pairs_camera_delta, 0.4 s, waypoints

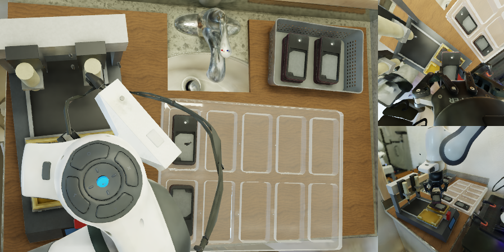R -160 69 670, -24 6 97, 64 76 12, 54. Camera 868, 23 -7 -97

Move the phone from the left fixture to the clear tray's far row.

position x=+38 y=-26 z=+10 rotation rx=-6.3 ry=-1.9 rz=+27.6 grip=-40
